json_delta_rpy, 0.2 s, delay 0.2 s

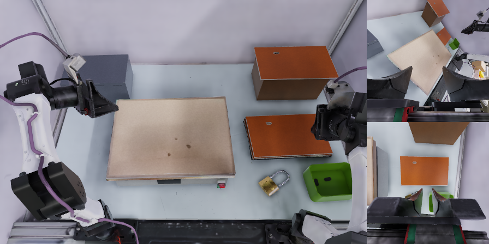R 277 -348 221, 72 6 -69, 10 -99 1, 25. L 298 283 301, 51 -78 -36, -62 -62 48, 86. Camera -169 34 937, 54 3 -84, 4 -100 -2

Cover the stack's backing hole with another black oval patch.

{"right": {"position": {"x": -0.2, "y": 0.4, "z": -0.5}, "grip": 0.29}}
